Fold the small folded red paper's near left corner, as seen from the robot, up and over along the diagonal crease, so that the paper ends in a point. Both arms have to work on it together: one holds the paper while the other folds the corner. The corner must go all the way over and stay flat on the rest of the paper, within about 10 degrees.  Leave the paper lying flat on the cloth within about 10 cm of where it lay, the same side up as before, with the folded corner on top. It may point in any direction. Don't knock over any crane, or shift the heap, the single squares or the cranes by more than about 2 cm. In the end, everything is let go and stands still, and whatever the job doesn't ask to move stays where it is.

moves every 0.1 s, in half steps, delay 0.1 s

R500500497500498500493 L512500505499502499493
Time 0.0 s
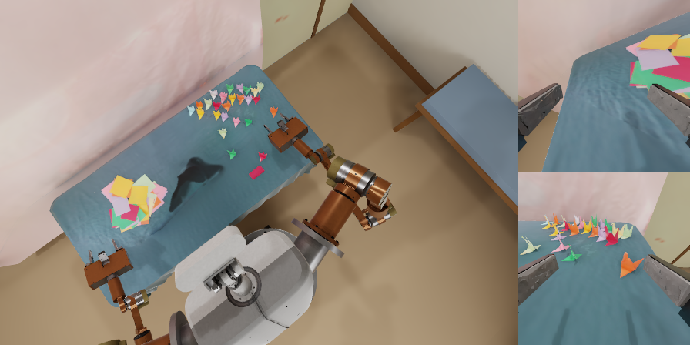C579 R516796370445539574580499560083e612780254 L332797231443541572582532547084e412779105

R500496494500496500493 L520502507494502498493
R499496492500494497500 L525502508493502496500
R499496492500494497500 L525502511496502496500
R501494496 L513502506
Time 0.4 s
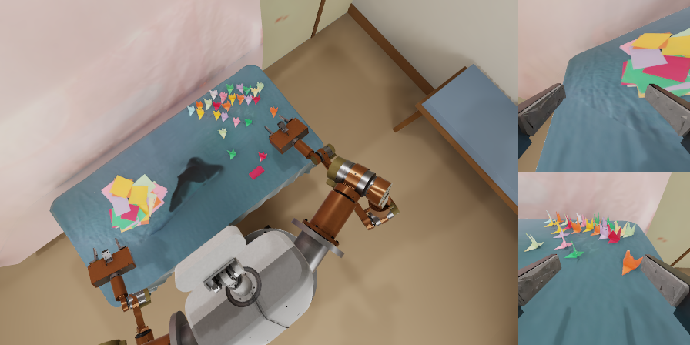C579 R516796368443540572578499563077e615778255 L337797233446545571584532544078e412780106

R501496496500496500493 L514502505497502497493e481498497
R498496493500494500493 L522502509494502498493e476500497
R498496493500494497500 L523502510494502498500
R501496493500494497500e509496505 L525502508494502498500
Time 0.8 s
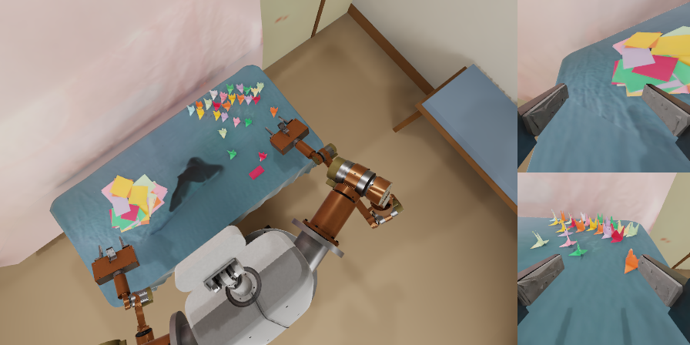C579 R516796367441540570576499565072e618777256 L341798235448548571585530543072e410780106

R501494493 L525500508494502498500
R499496492500496500500 L525502511496504496500
R498494493500494500500e519492514 L523502510496504496500
R498496493499494499493 L523502510494502498493
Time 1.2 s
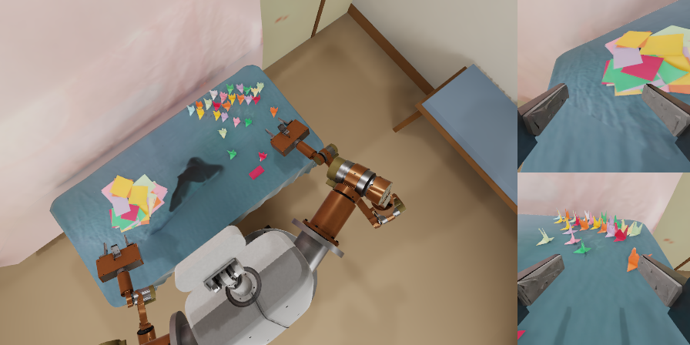C579 R516796365439541567573498568071e620776256 L346798237450551570587530540072e409781108

R499496492500494497493 L525500511494502498493
R499494492 L525502511496502496500e491506513
R499496492501494499500 L525502508496502496500
R497496492500494500500 L525502508494502498500
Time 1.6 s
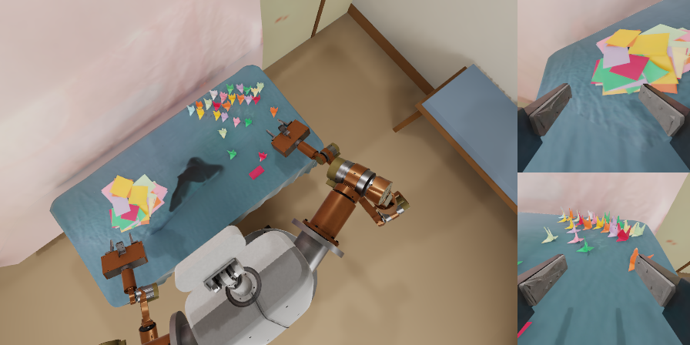C579 R516795363437542565571498570065e624774258 L352798239453555569588529537066e408783111

R498496493499494499500 L525500511
R498496493 L525500511497502497500
R499496492501496499500e507496501 L523502510496502496500e488508516
R500496494 L515502508e485506511
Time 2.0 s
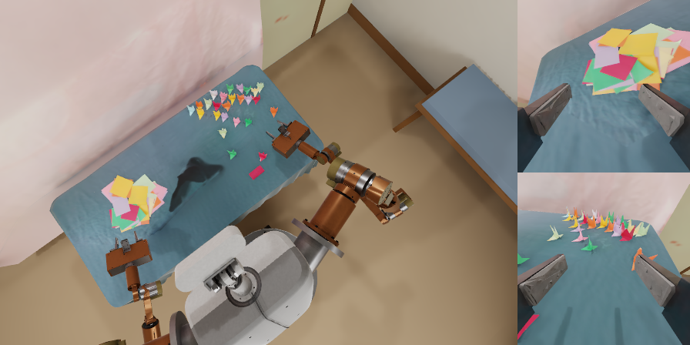C579 R515795361435542563568498573065e627773260 L357798242455558568589528535066e409784115

R500496494500496500493 L515502508496502499492
R498496493499494499493 L522502509494502498492
R498496493 L525500511
R498494493501496499500e504498501 L525500511497502497500
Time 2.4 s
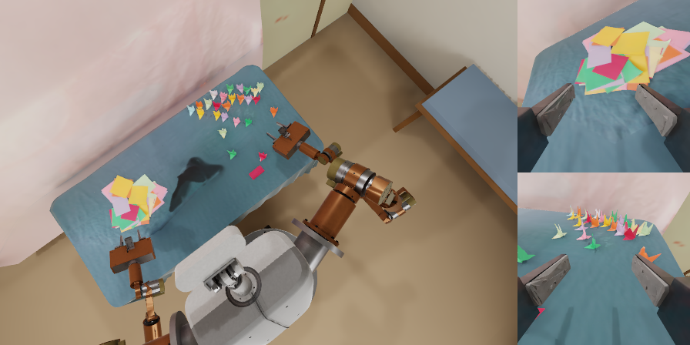C579 R515795360433543561566498575059e629771261 L363798244458561567591527533059e407786118

R498496490501494499500 L525502508494502498500e490508520
R498496493 L523502510494502498500e487508521
R498496493499494499500 L525500511496502496500
R498496490499494499500 L525500511496502496500
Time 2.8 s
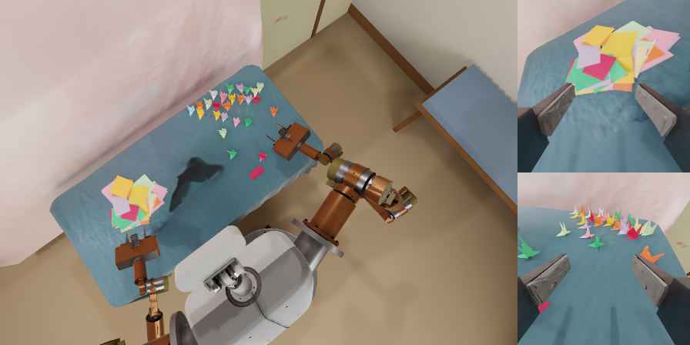C579 R515795357432543558564497577059e630770262 L367798246459564565591527530058e408787122

R500496494e503498500 L517502507e502504515
R497496495501496499492 L515500508497500497493e495504514
R497496492500496500492 L519502509496502499493
R498496493500496500500 L525500511497502497500
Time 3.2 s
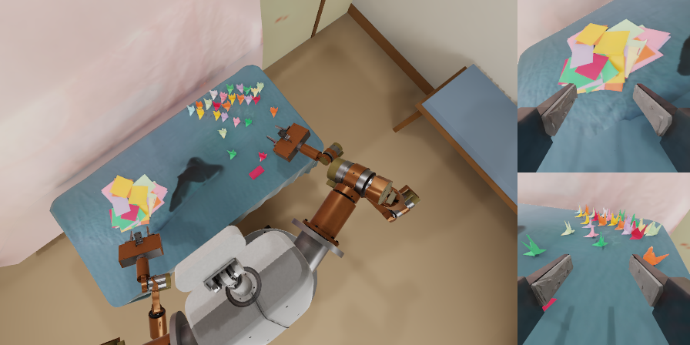C579 R515795356430544556562497579052e632769263 L372798248462567564592526528053e409789127

R498496493500494497500 L526502510496502496500
R498496490500494497500 L525502511494502498500e482508524
R498496490500494500500 L525502511494502498500e476508524
R498498490 L522500511496502499500
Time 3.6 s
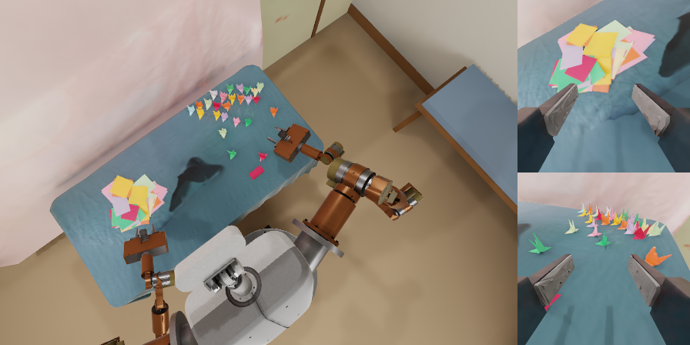C579 R514795353428545553558498581052e634768264 L378798250464570562593525526052e410790132

R498496493501496499500e503498503 L525500511497502497500
R498496496 L516502506
R497496495499496499493 L515502508497502497493e478504518
R497496492499494499493 L522502509494502498493e476506527
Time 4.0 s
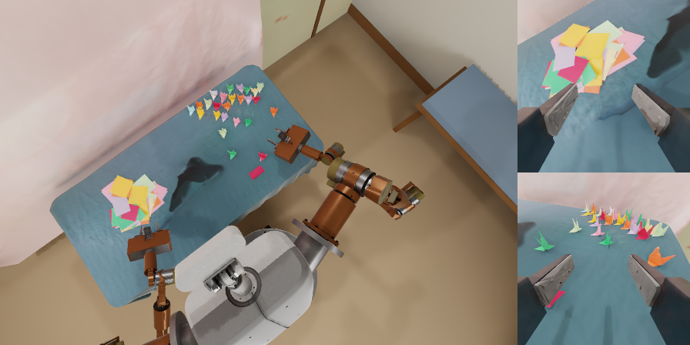C579 R514794352427545552557497582050e636767265 L382797252467572561594523524050e410791135

R497496492501494499500 L522500511494502498500
R498498493501494499500e506496502 L525500511
R498496490 L525500511497502497500
R498496490500496500500 L525502511494502498500e488504529
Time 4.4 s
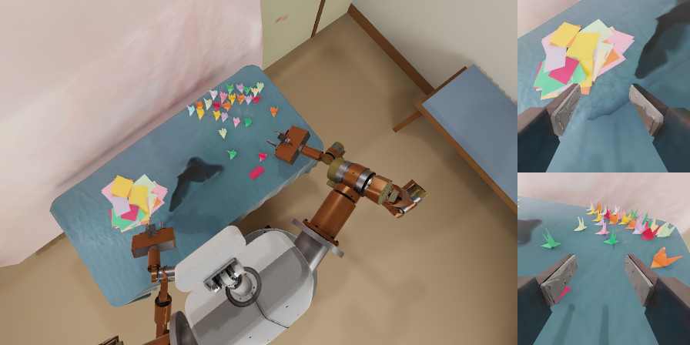C579 R514795350426546549553497585045e638765267 L388798254470575559595521522046e408792142

R497498492499494499500 L525502511494502498500e481504534
R498498493500494497500 L523500513496502496500
R498496496 L515500508
R498496493500496500493 L516500509499502499492
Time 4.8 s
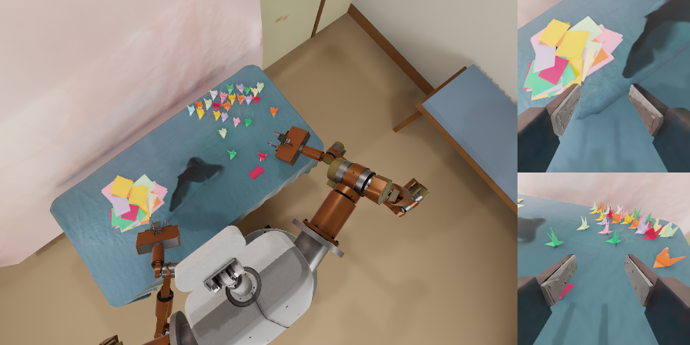C579 R514794349425547547551497586045e639764268 L392797256472577557596520520046e407793147

R497496492500494500493 L522502509496502499492e486502525
R497496492 L525502511494502498500e482502532
R497498492500496497500e503498503 L522502511496502499500
R498498490500494497500 L525502511497502497500
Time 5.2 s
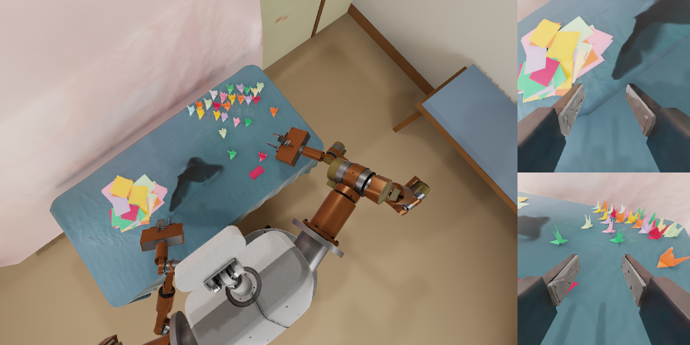C579 R513794346424547544549497587039e641763270 L398797258474579556596519518039e406793153

R498496490500494500500 L525502511496502496500
R497496492500494500500 L525502511496502496500e488500535
R497498492e500500503 L525500511494502498500e482500535
R497498495501496499500e497502497 L513500509
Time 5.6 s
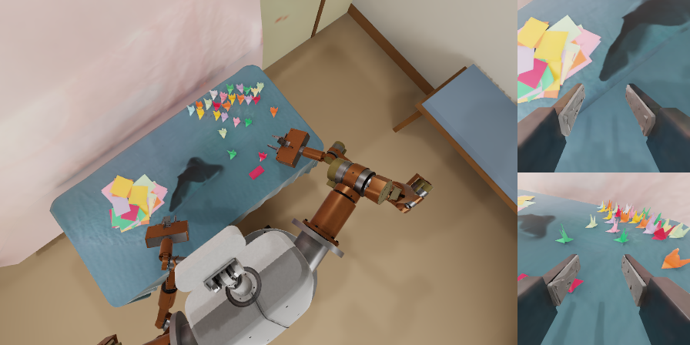C579 R513794344423548541545496589039e642762271 L404798260477582553597517515039e407793158

R497498495499496499493 L516500509499502499493
R498498493499496499493 L520502510497502497493
R498496490501494499500 L525502511496502496500e488498532
R498496490501494499500 L526502513496502496500e481498537
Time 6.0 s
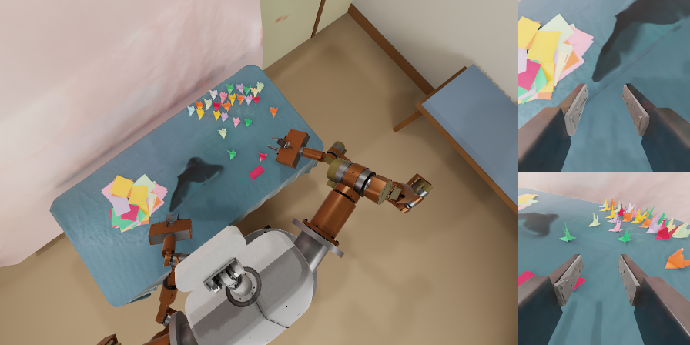C579 R513795343422549539543497590033e642762271 L408798262479583552598516514033e407793162

R497498492500494500500 L522502511496502499500
R497498492500494500500 L523502510494502498500
R497498492e500500503 L525500511496502496500
R497498492500496497500e499502501 L526500513496502496500e489496533
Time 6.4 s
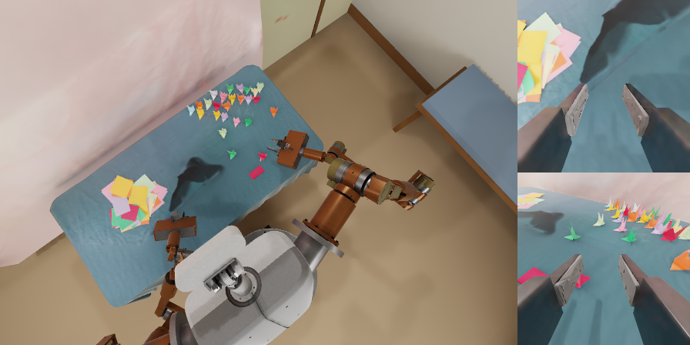C579 R512795341421549536540497592033e644760274 L413798264482585549598514512033e406792168

R498498493 L516502509e475496528
R497496495500496500493 L513500509497500500493
R497496492500494500493 L520502510496500499493
R495498490501494499500 L526502513496502496500
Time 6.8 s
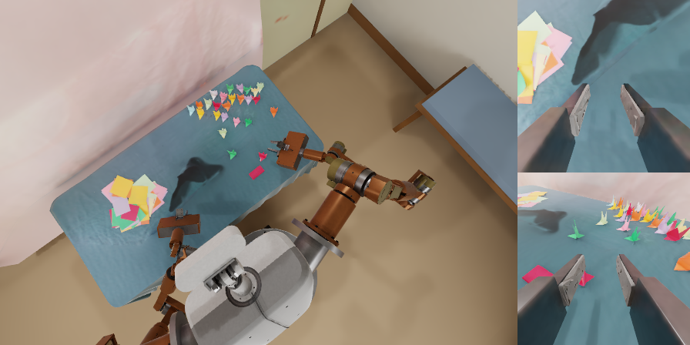C579 R512795339420550534538497593028e645760274 L417798266484587547599513510028e404792174

R497498492501494499500e500500503 L525502511496502496500e486494531
R497498492499494499500 L525502511496502496500e478494534
R497498489499494499500 L522500511
R498498490 L523500513496502499500
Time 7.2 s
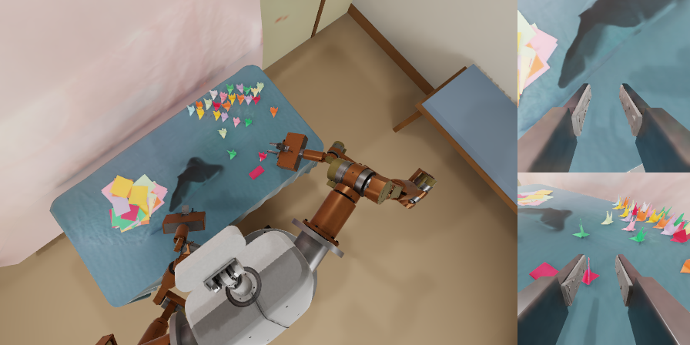C579 R511795337419551531534497594027e645759276 L424798268487589544599510508027e404790180

R497498492501496499500 L526502513494502498500e496492531
R497498495 L516500509e482494527
R497498495500494500492 L513500509499502499493
R497498492500494500492 L520502510497502497493
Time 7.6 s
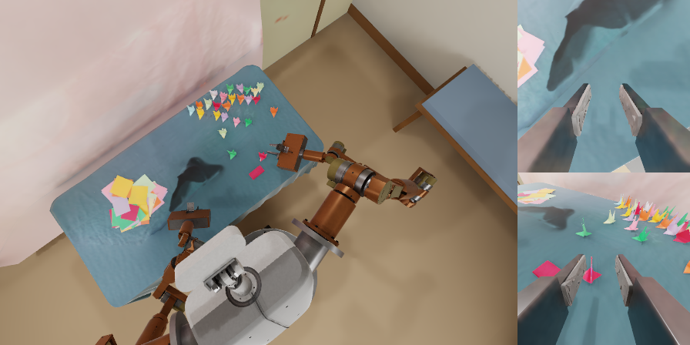C579 R511795335419551528531497595022e646758277 L428799270489590542599509506023e404789186

R497498492501494499500e500500506 L523504510496502496500
R497498492500494497500 L525502511496502496500e486490533
R497500492 L525502511494502498500e478486540
R497498492500496500500 L523502513496502499500
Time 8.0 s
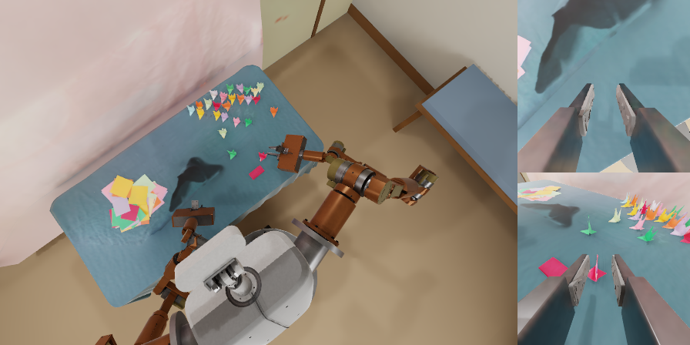C579 R511796333419552526528497596020e647758279 L434799272493592539600506504021e404787190

R497498489500494500500 L525502514496502496500
R497500489500494500500 L525500511496502496500e495488530
R497498495 L516500509e479488530
R497498495501496499493 L515500510497502500492
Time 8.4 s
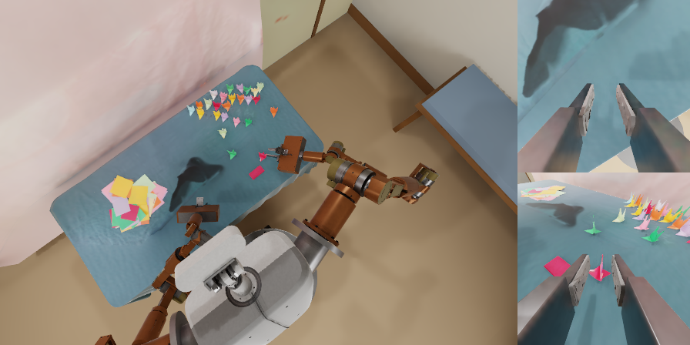C579 R510796331418552523526498597020e647757280 L440799274496593536600504502020e404785196

R498500493500494497493 L520502510496502499492
R497500492499494499500 L525502511496502496500
R497500492500494500500 L525502511496502496500e485484532
R497500492501494499500 L526502513496500496500e477482538
